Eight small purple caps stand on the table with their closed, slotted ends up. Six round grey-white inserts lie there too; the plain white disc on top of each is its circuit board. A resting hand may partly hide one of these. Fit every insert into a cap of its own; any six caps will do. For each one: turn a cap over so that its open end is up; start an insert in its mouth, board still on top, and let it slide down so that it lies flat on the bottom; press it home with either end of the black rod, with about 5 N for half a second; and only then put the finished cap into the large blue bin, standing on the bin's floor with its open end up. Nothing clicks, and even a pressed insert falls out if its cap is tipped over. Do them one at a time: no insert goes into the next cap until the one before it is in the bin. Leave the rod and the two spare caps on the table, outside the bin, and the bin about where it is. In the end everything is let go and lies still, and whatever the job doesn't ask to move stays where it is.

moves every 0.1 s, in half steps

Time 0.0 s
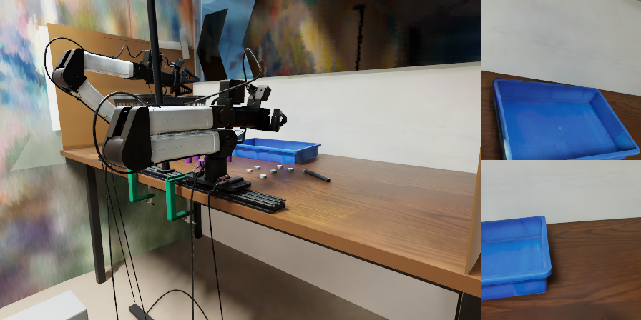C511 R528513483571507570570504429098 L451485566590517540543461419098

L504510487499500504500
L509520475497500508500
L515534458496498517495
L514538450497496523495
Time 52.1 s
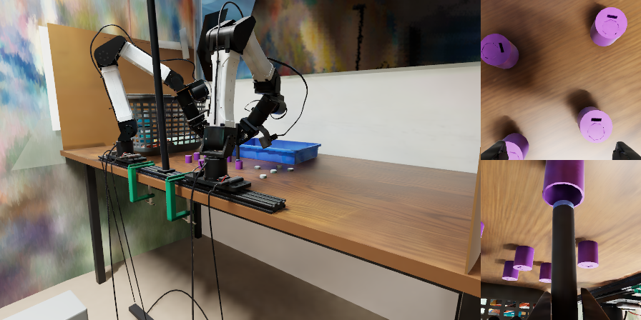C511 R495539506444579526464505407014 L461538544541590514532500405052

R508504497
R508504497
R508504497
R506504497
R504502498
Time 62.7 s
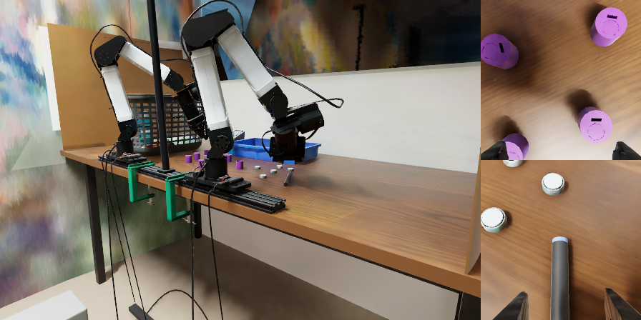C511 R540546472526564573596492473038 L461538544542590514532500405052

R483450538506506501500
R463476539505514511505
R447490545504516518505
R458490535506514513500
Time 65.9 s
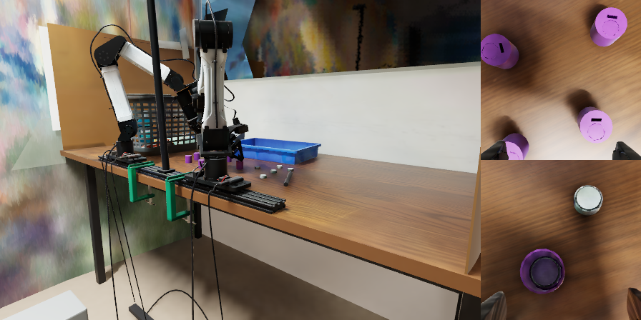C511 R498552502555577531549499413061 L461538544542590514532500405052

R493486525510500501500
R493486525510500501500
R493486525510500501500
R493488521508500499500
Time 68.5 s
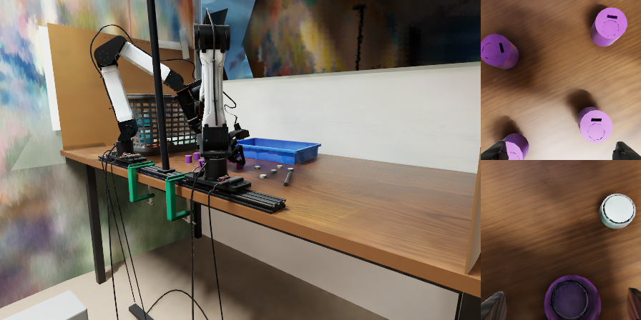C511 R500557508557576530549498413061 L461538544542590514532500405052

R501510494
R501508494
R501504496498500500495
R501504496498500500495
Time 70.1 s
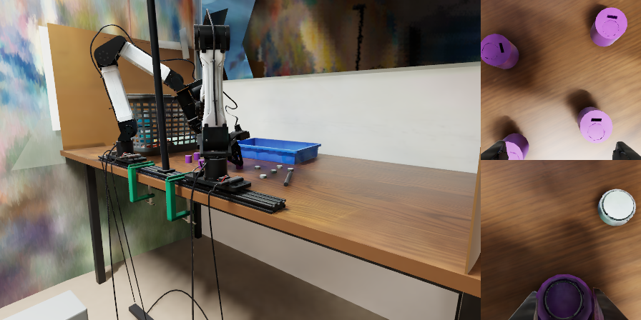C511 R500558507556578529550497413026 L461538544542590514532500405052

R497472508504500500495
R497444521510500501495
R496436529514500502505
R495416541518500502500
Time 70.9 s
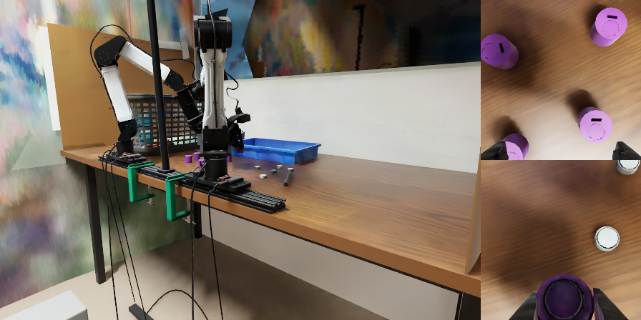C511 R501541510556577531549499413026 L461538544542590514532500405052

R519420538506496501500
R526432547506492501500
R535446552502488500500
R544462561500484498500
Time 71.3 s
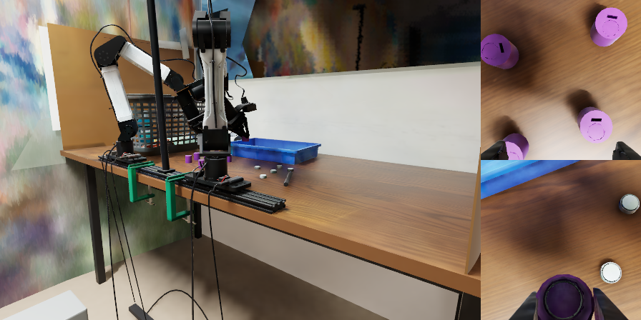C511 R507532516555577533550501414026 L461538544542590514532500405052

R547478567496480499500
R541492573494478499500
R538492580494476499500
R535492584496474500500 L516504498
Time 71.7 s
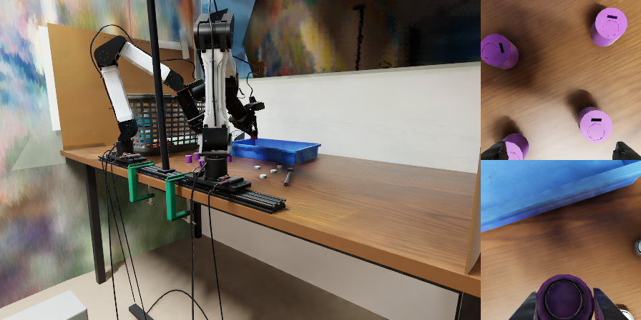C511 R515532526553578534557497418026 L461538544542590514532500405052

R533490587498474500500 L532508498
R529488589500472500500 L556514495500502500500
R526484594502472500500 L574514495500504500500
R526484597502472500500 L580510492
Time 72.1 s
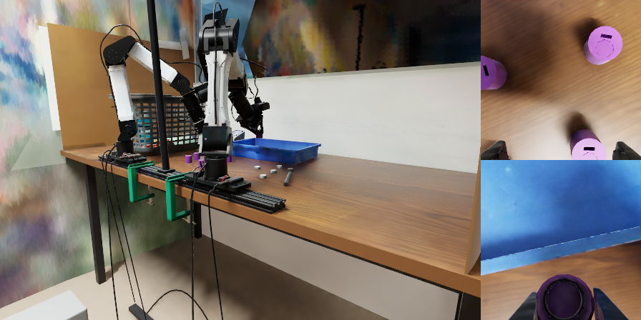C511 R521533538549578538565496425026 L468541544541590513531500405052

R525484600502472500500 L573510491500506500500
R525484600502472500500 L562510492500506500500
R522482598504470501500 L556510493502506498500
R520484598504470501500 L549512492502508498500
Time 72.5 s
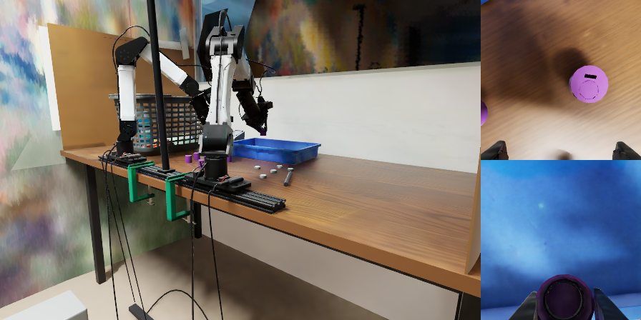C511 R526531553544578544574497433026 L476544544541590512529500404052

R520486596502470502500 L543512491500510500500
R518492596500470502500 L537512489500510500500
R518498595500472502500 L535510490500512500500
R518504593502472502500 L531510488502512500500
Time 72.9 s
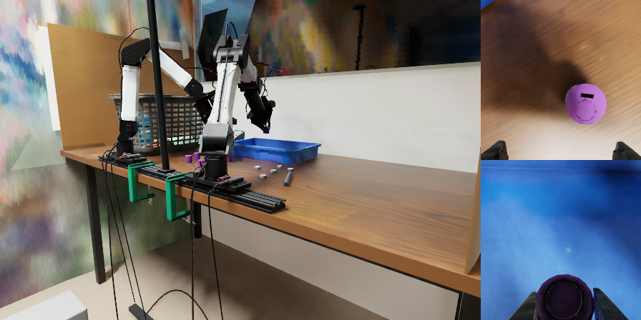C511 R530531566538579549581497442026 L479546544540591512528500404052

R517510591502472502500 L529512488500512500500
R517522587502474502500 L527512487500512500500
R516532583502474502500 L525512487500512498500
R511544569500476502500 L523512487500510498500
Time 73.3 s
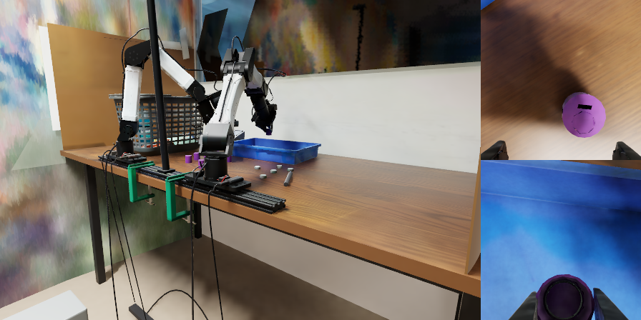C511 R534536581532578553588497452026 L481548545541591511525500403052

R507552560500476502500 L519516488500510500500
R503550544500478502500 L514516486498508502500
R500546534502478502500 L512512486498508500500
R500534528504482501500 L512508486498506500500
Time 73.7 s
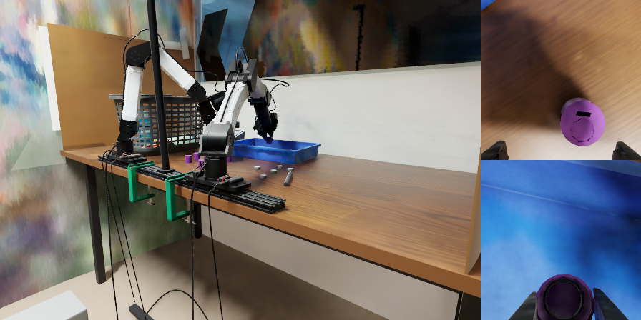C511 R535546586526580554592497460026 L482549545541590511524500403052

R499526526506482501500 L510506487500506500500
R499522522504486501500 L508508487498506502500
R498524516504488501500 L508508487498506502500
R498522514504490501500 L509506489
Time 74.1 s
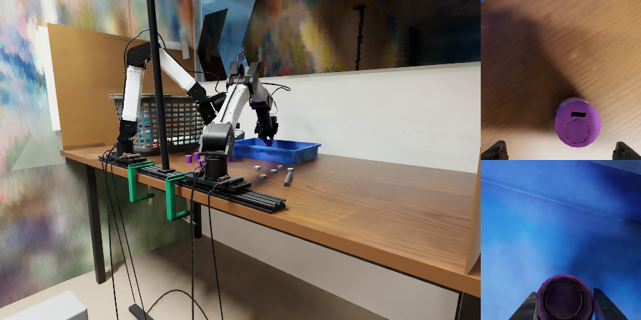C511 R536549588524579557594497465026 L482550544540591510523500403052

R498522512502492502500 L509500493
R495532505499494504500 L508494497
R495536505 L506496499
R497536504
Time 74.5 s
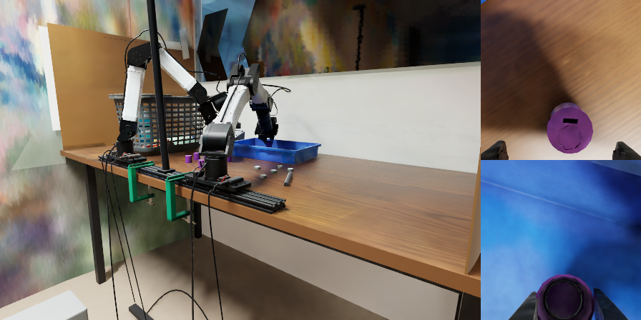C511 R536550589523578558594497467026 L483550543541591509522500402052

R496534502
R496530500
R496530499
R496528499
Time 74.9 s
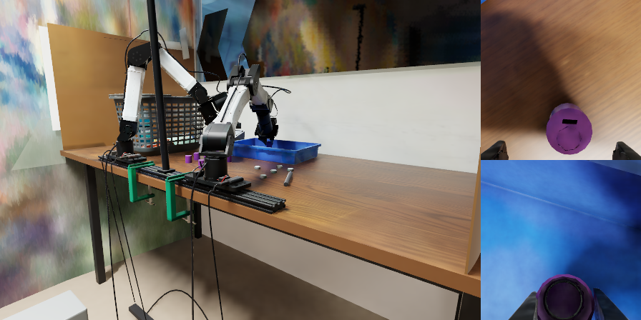C511 R536551589523578558594497467026 L483550543541591509521500402052

R496528499
R496528499
R496526499
R496524499
R496514500
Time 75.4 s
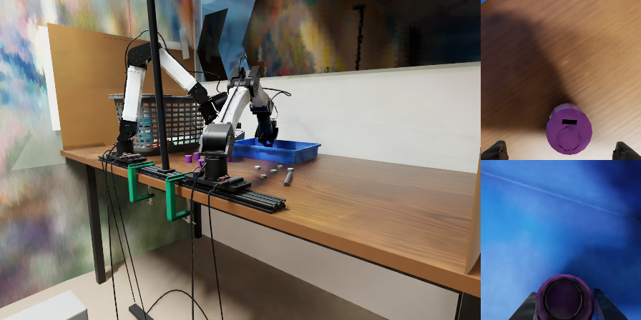C511 R535554589521579558595498468026 L483550543541591509521500402052

R498504500
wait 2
R500496502
R500496502
R500494502
R500494502
R500496502
R500496502
R500496502
R500498502 L504508500
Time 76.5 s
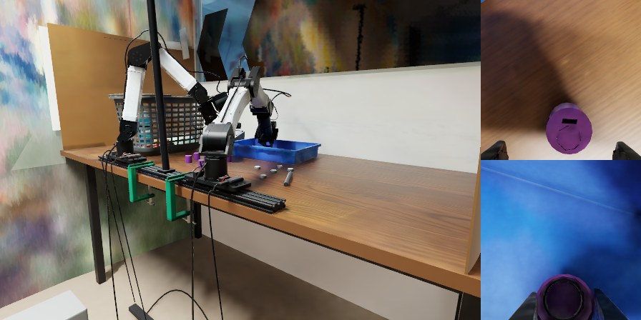C511 R535555589520579558595499468026 L483550543541591509521500402052

R500502502 L510518497
R500504502 L512524497
R500508502 L512522499
R500512500 L508516501
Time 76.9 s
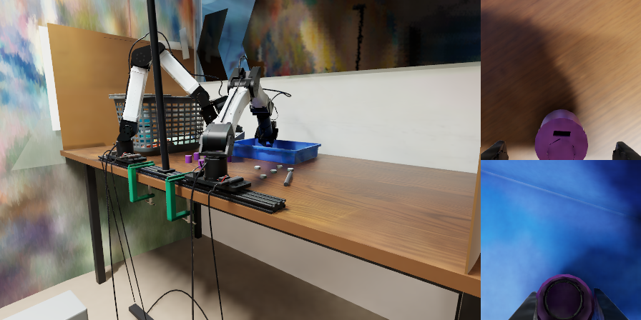C511 R535555590521579558595499468026 L484554542540591508520500402052

R500516498 L504514501500498500500
R500520496 L500516500
R497524494 L502516502
R497526494 L502514502500498500500
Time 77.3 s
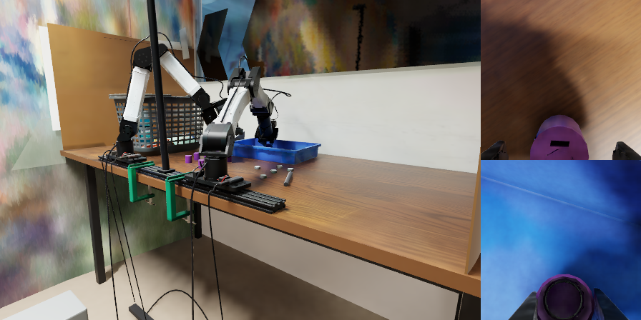C511 R535554590521578559595499468026 L485556542540592508520500402052

R497526492 L500514502
R497524492 L500510502
R497520492 L502506502
R497520494 L500504502
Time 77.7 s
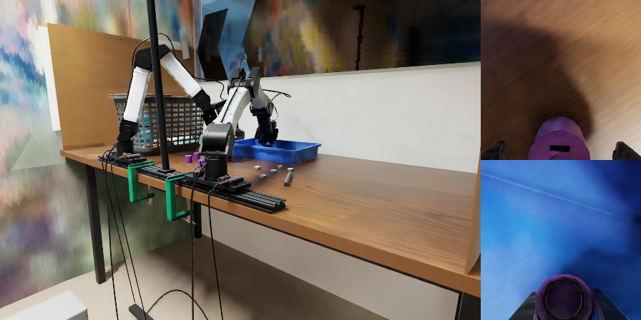C511 R535555590521578559595499468026 L485557542539592508520500402052

R499518494 L500504502
R499516494 L500504502
R500512496 L500504502
R500506498 L496506500500498500495
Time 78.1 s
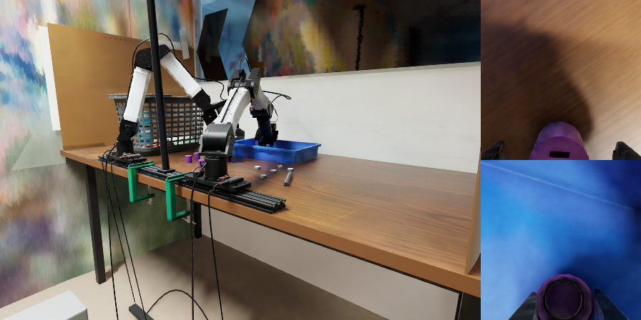C511 R535558589520579558595499468026 L485557542540591508520500402051

L494508501500498502495
L494508499500498502490
L492508499500498502490
L494506499500500502490
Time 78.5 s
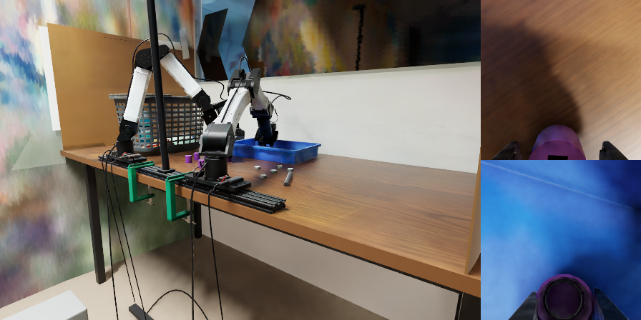C511 R535558589520579558595499468026 L486557542540591508521499402037

L492506499500500504490
L492506499500500504490
L492506499500500502490
L492506499500500502490
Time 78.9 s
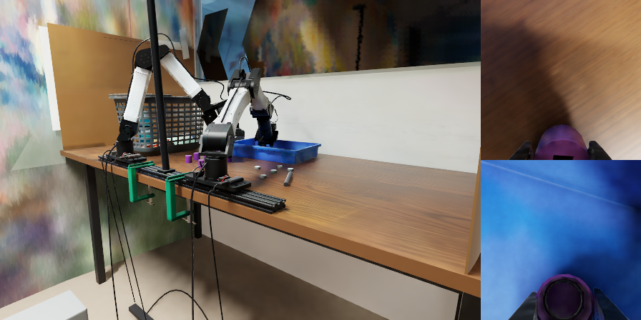C511 R535558589520579558595499468026 L486557542540591508521499402026

L492506499500500502490
L492506499500500502495
L492504501500500502495
L492506501500500502495
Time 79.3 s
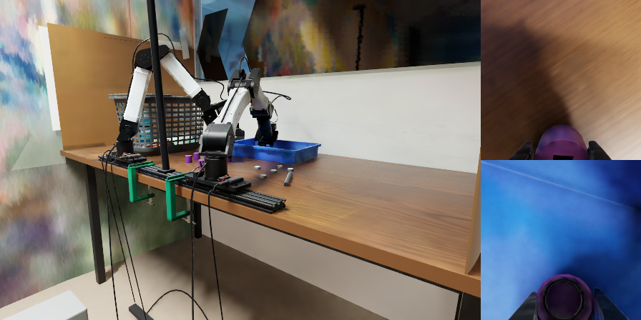C511 R535558589520579558595499468026 L486557542540591508521499402026

L492504499500500502505
L492504499
L492504501
R500498500500500500528 L502476502500500498500
R500498500502500500528 L513448504501500494500
R500498500502500500516 L519432506503500490500
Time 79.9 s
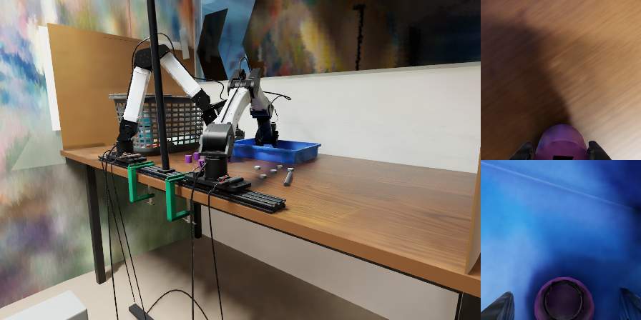C511 R535558589521579558595499468053 L485557542539592508521500402026

R500496500 L527416507492496485500
R500490502 L539400507481492480500
R503460510504500498500 L549390508475488477500
R506432517508500497500 L552390512468484474500
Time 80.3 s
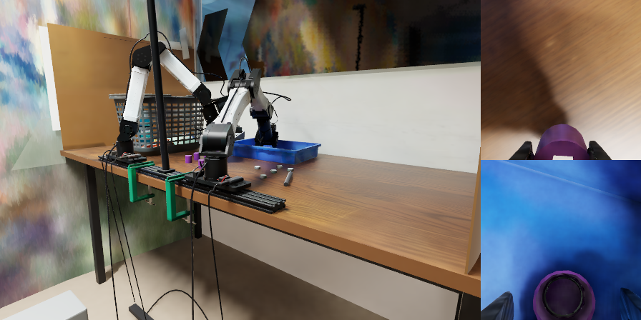C511 R535559588520580557595499468054 L482552540534594501524492403026

R507414525511500495500 L548404510471486475500
R510388531515500494500 L543406507467486476500
R507376521512500497500 L541404505465484476500
R504384520512500497500 L541408507471486475500
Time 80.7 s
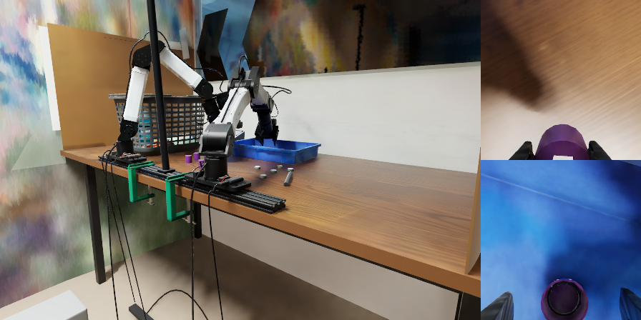C511 R535551590520580557595499468054 L483547540535593489532476408026

R498380502516500498500 L543408507467486476500
R489380477516500500500 L541404505463484478500
R488390471514500500500 L541410509469486478500
R484394466519500504500 L541410507465484478500
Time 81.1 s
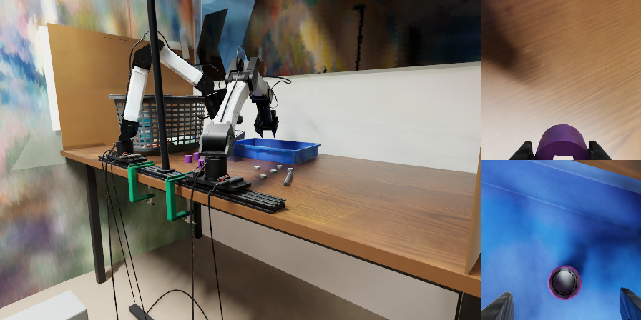C511 R534540587520578559595499469054 L484541539539589477539461416026

R478410456519498510500 L537412505459484481500
R472428437518498516500 L539408507453480482500
R470428435523498519500 L539410507449478482500
R466428434527498523500 L539412503445478483500
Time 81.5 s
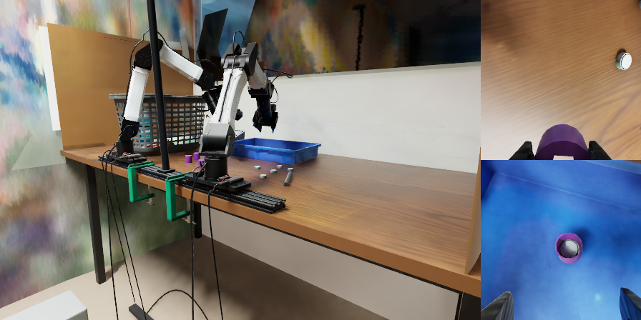C511 R531534576516575565595507469054 L486533538544582463546444431026

R461430432530498527500 L541410503445478483500
R457434431530498531500 L543406505445478483500
R457440431530496532500 L541402505445478483500
R457438433533496534500 L537406507443478483500
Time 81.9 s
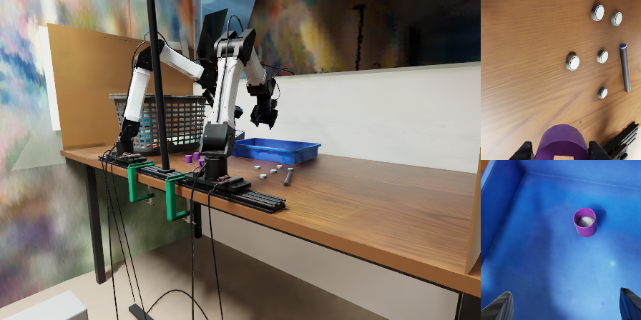C511 R526528565507566574593523471054 L490525537551569449552428454026

R455438433534494534500 L535408508443478483500
R453436433537494536500 L533414508443478483500
R453436431537494538500 L531416508443478483500
R453438429537492538500 L523426505442480487500
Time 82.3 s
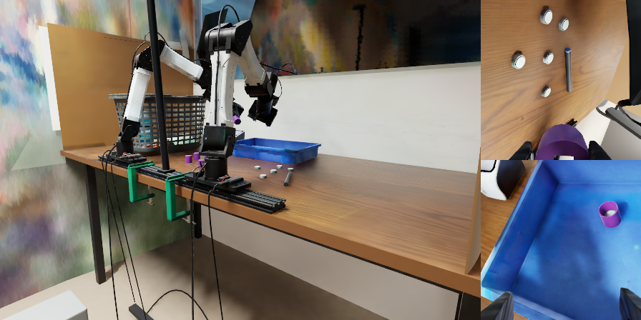C511 R522521554499551586588541477054 L495517538562552441551416479026

R451440430535492540500 L510440501441480493500
R451442430535490540500 L504444500441482495500
R451444430533490540500 L500440500441482495500
R453450433531490540500 L496432500443482493500
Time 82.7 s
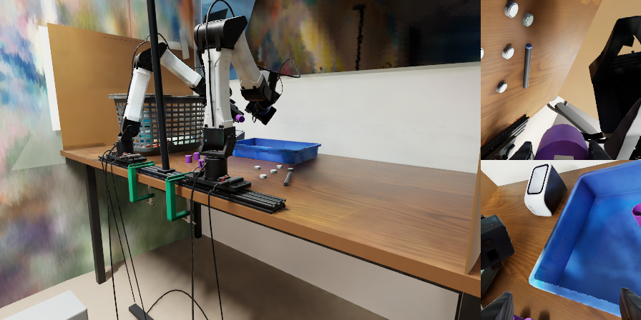C511 R517514543491532594581558488054 L498516537570534438548412505026

R454456439531490538500 L492428499441484497500
R457462449529490539500 L490428499441484499500
R460470455525490539500 L490434501442486503500
R465476464521490538500 L486446502453492510500
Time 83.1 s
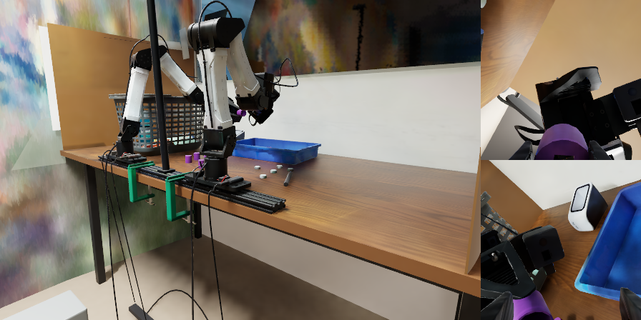C511 R512508535485511598572569503054 L499511537577516439542414530026

R468480468519492536500 L486456504465496512500
R471484475516492532500 L491456507484500502500
R476492483512494533500 L493454507495500495500
R479502493508494529500 L493454509499502490500
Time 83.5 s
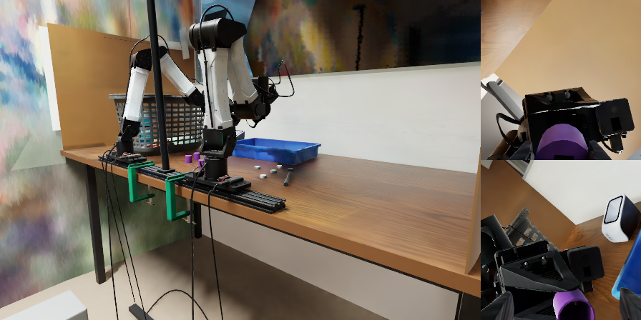C511 R508504532483497598565575513054 L498511536577515438548422541026

R480506499505494528500 L493454509503502490500
R480506504503496522500 L493462507503502492500
R479506509502496518500 L498472502503502492500
R481504512501498512500 L502482502503502494500
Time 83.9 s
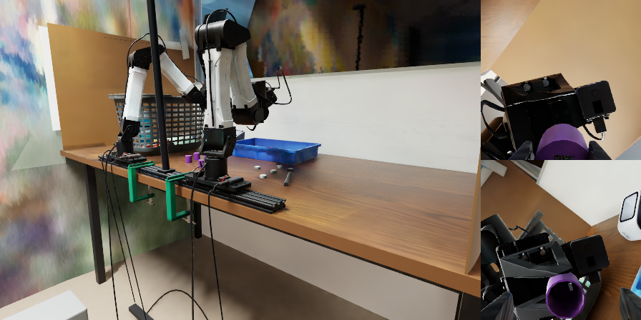C511 R506504532481491598557580518054 L497506537577512438545420540026

R486506514499500508500 L504490503
R491502511499500506500 L504492503
R495498507 L505492505
R497498504 L504494503
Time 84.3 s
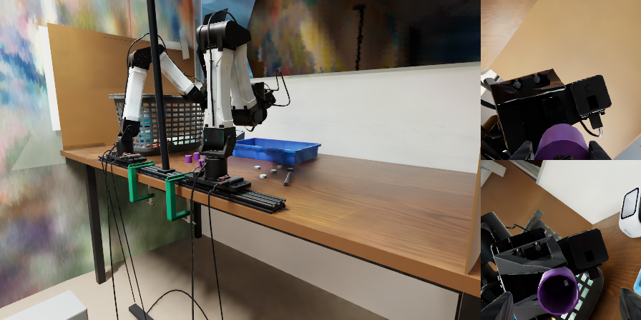C511 R505505533481492598555581518054 L497505537577512437545420540026

R495496505 L502496502
R495496505
R495496505
R497496504
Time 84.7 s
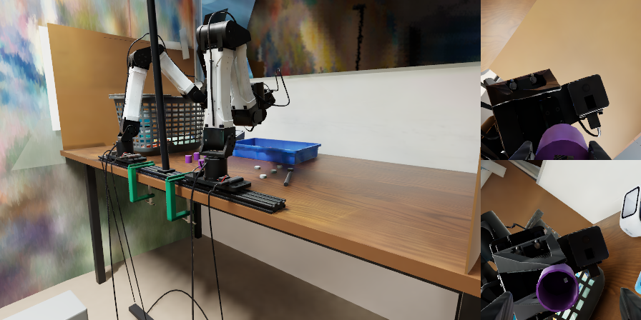C511 R504505533481492598554582518054 L497505537577512437544420540026

R498496502
R500496502
R500496502
R500496502
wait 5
R500496500
R493496509
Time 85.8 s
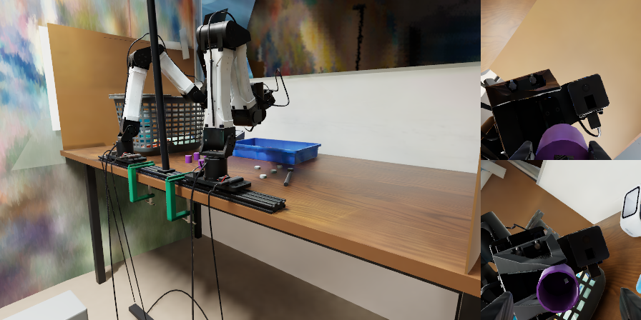C511 R504505534481491598554582518054 L497505537577512437544419539026

R486496516
R484498518
R490502517
R494504517
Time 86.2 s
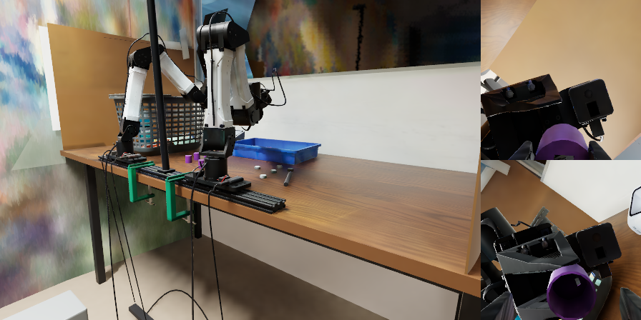C511 R501504536479491597553582519054 L497505537577512437544419539026

R498504514
R498504514
R498504512
R498506512
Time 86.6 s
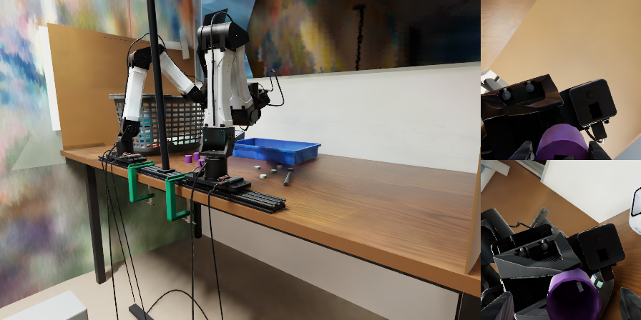C511 R499504538480490597553583519054 L497505537577512437544419539026

R498506512
R499506510
R501504506
R502504504
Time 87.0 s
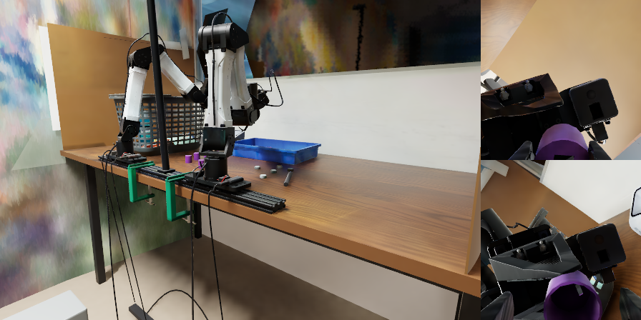C511 R499505540480490598553583519054 L497505537577512437544419539026

R502504504
R502504504
R500504502
R500504502
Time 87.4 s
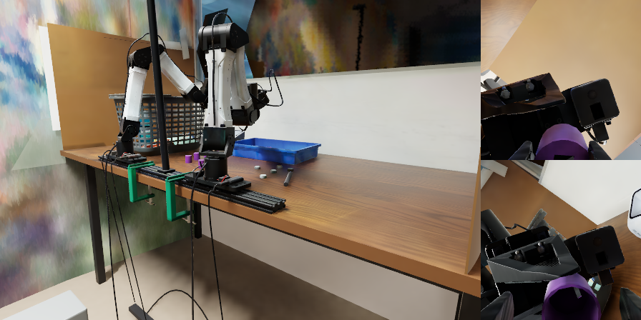C511 R499505540481491598554582519054 L497505537577512438544419539026

hold
hold
hold
R498500502500500500495
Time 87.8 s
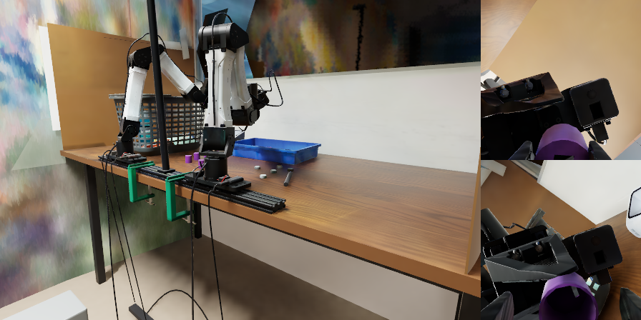C511 R499505540481491598554582518053 L497505537577512438544419539026

R498500502500500500495
R500500500500500500490
R500500500500500500490
R500500500500500500490
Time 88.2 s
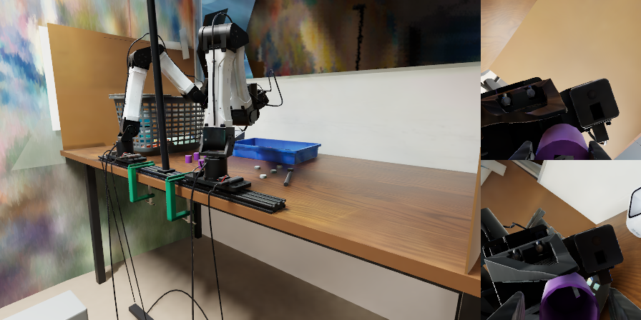C511 R499505540481491598554582518042 L497505537577512438544419539026

R500500500500500500490
R500500500500500500490
R500500500500500500490
R500500500500500500490
